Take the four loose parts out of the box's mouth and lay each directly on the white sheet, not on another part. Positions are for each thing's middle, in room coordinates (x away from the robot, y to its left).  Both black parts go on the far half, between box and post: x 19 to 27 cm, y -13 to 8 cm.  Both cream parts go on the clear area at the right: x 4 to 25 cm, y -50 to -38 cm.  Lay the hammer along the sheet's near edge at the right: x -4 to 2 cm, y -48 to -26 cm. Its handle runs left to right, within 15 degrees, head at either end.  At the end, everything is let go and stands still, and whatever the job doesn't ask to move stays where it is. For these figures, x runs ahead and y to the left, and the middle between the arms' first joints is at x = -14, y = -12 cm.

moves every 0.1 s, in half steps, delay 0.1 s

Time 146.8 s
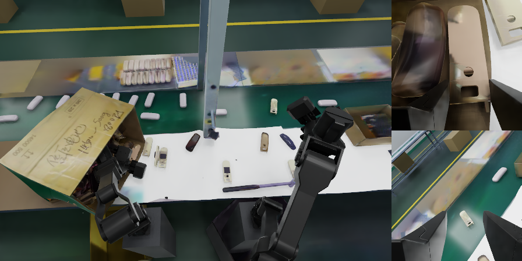C557 R591629351542535584566552446032 L426716352508579561596512473031

L500500500500500500494
L500500500500500500488
L500500500500500500494
L502496500505500503494
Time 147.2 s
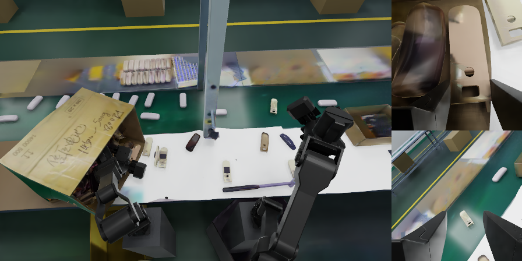C557 R591629351542535584566552446032 L426716352508579561596512473029

L508486499518496511494
L516476497534494519504
L521468494544492523500
L519470493544494519500
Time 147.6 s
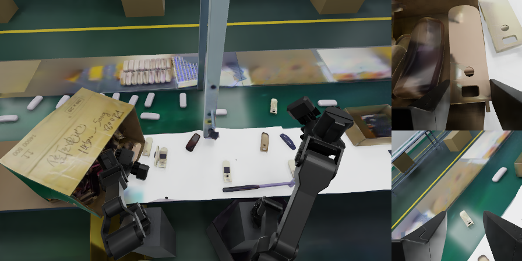C557 R591629351542535584566552446032 L428713352497566575594527480030

L513480494530496511500
L506490497513498504500
L502496500
hold
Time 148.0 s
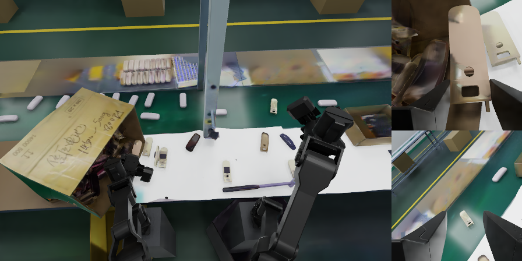C557 R591629351542535584566552446032 L430710351493555583593535485030

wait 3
L505498503500502500500
L522496509499508496500
L543490517499516492500
L567486525498524486500
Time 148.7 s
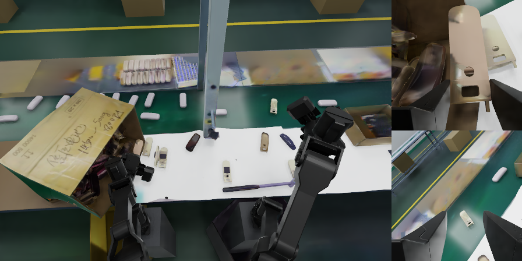C557 R591629351542535584566552446032 L434709353498555583593532481030

L590482528495532483500
L611480524493538481500
L628480515489542482500
L641478505487544480500
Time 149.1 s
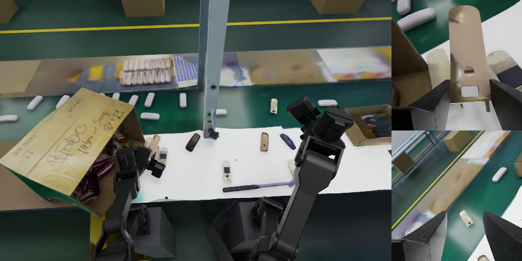C557 R591629351542535584566552446032 L451706357522557579589521460030

L649474492485546480500
L654474477483548483500
L652476461481546485500
L643478446479544485500
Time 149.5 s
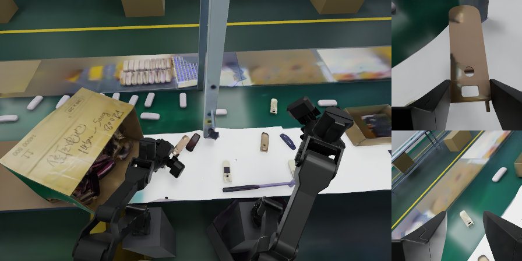C557 R591629351542535584566552446032 L484701354555561557571503429030

L632480438478542487500
L616482432480538491500
L598484431483534495500
L579486438485528496500
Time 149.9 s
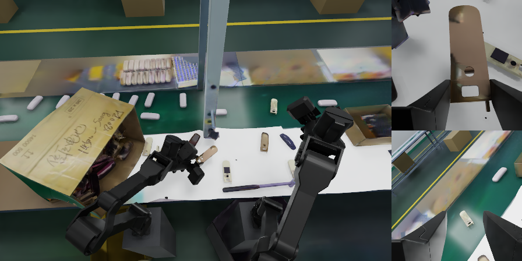C557 R591629351542535584566552446032 L505697343570563535552489415030

L555492452488520498500
L534494470494512499500
L512498488
hold
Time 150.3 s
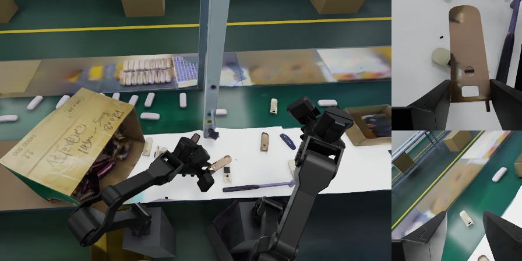C557 R591629351542535584566552446032 L515696334574564521541482410030

hold
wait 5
L505498503
L518498511500500502500
L536498520499498504500
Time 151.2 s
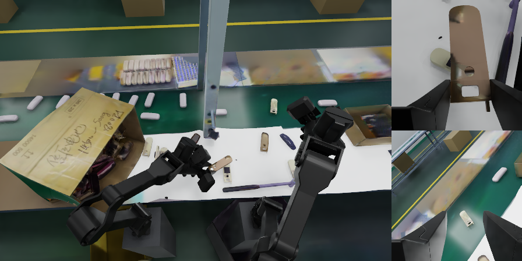C557 R591629351542535584566552446032 L516696335574564521541482410030

L555498527499498506500
L572504533499498508500
L589510534499498508500
L599522532500498510500
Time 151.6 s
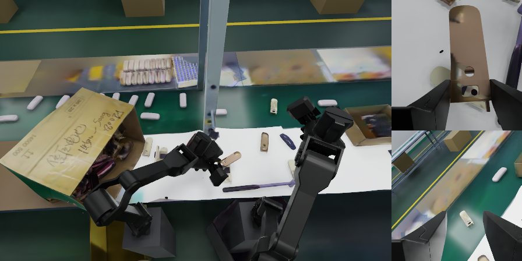C557 R591629351542535584566552446032 L530697341569569522543484411030

L606530529502498510500
L611542520502498510500
L609548512501498508500
L604556505501498508500
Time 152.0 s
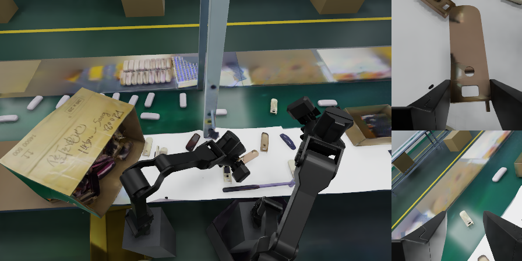C557 R591629351542535584566552446032 L551706346564574523545488411030

L591554499503498508500
L576548496505498505500
L556540493
L534526496
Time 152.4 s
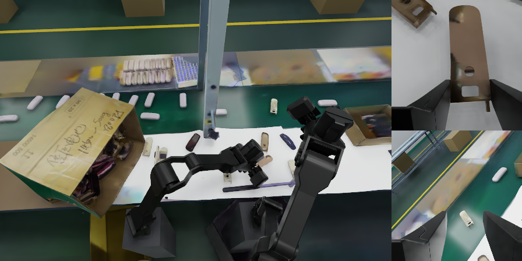C557 R591629351542535584566552446032 L567716344560576525546492411030

L514508500
hold
hold
hold
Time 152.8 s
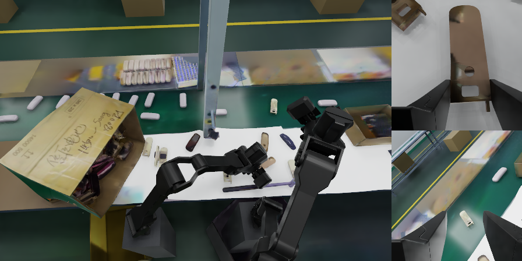C557 R591629351542535584566552446032 L569717344561576525546492411030

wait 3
L500500500500500502531
L498500500500500502531
L498490498500500500520
L496482499
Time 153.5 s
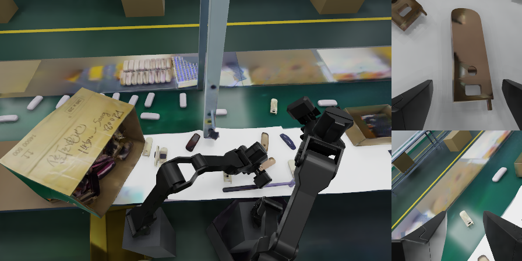C557 R591629351542535584566552446032 L568717344560576525546492412061

L496474499
L495474497
L495474497
L495472497
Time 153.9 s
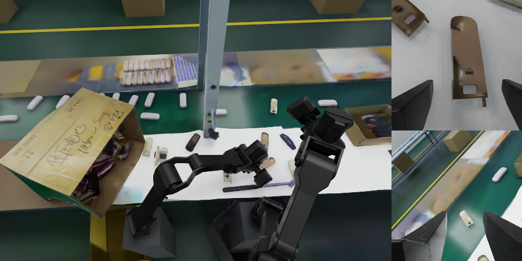C557 R591629351542535584566552446032 L568712344560576525546492412060

L496484499
L500492500
hold
hold
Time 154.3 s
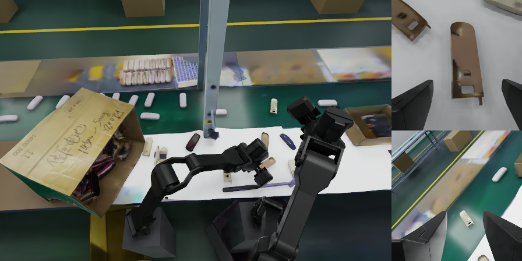C557 R591629351542535584566552446032 L567710344560576525546492412060

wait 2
L485498505500498502500
L448492517501494504500
L401484528501488508500
L363482531500484512500
L342488524498482512500
